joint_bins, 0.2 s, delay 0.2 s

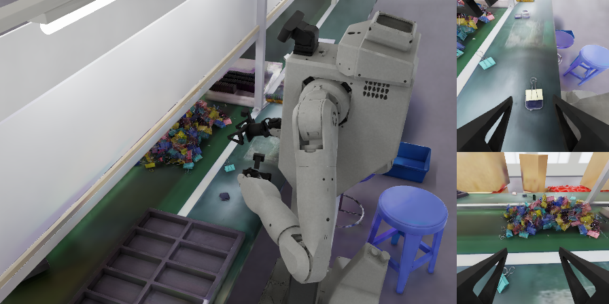R joints 32 -3 -4 127 -4 -26 0, 442 -255 140, 94 -2 -35, -3 -100 -1, 89. L joints -16 35 -36 -126 -10 29 44, 252 -42 79, 9 -79 -61, -99 -11 -1, 69. Camera -234 1477 1304, 31 -76 -56, -93 -38 0

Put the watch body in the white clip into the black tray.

128 128 128 128 128 128 128 253 128 128 127 129 128 126 128 199
